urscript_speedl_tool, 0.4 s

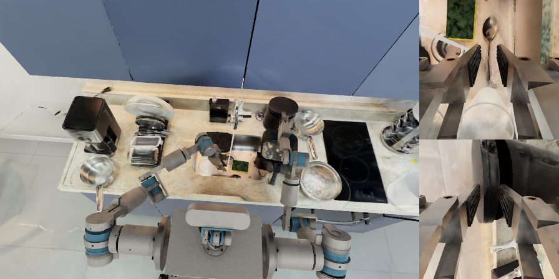R 404 1142 777, 19 41 89, -8 91 -41, 26. L 94 1361 566, 35 94 -3, -8 0 -100, 21. Camera 1504, 1 88 48, 100 -1 0

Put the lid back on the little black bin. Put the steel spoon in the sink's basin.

speedl(in_tool([0.002, 0.033, 0.000, 0.21, -0.01, -0.01]), a=5) # right
rq_move(212) # right
speedl(in_tool([0.004, 0.043, -0.184, 0.00, 0.00, 0.00]), a=5) # left
rq_move(196) # left
